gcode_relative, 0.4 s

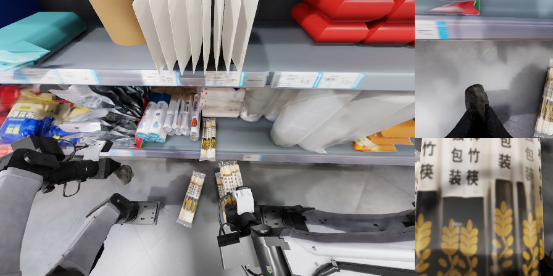R 41 -109 212, 49 8 -87, 16 -99 0, 68. L 159 371 286, 39 -14 -91, -4 -99 14, 10. Camera 36 5 740, 50 2 -87, 3 -100 0

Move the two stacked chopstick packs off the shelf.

T1 G91 G1 X-8.1 Y2.8 Z-42.6 A0.2 B0.2 C0.7 S27.0
T2 G91 G1 X10.0 Y-44.0 Z14.9 A0.5 B-1.2 C-3.8 S0.4
